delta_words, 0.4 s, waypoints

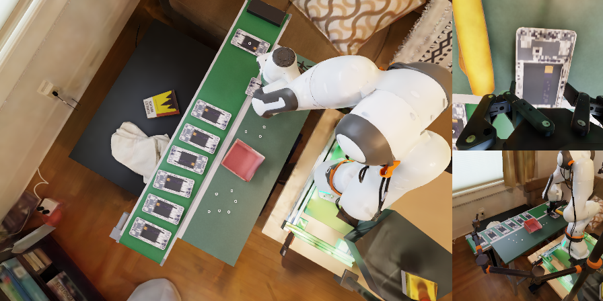R 170 1095 353, 1 100 0, -41 0 -91, 80. Camera 1407, 0 100 10, 100 0 0

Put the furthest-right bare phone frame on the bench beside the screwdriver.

R right 36 down 7 near 15 ccw 1 close 40
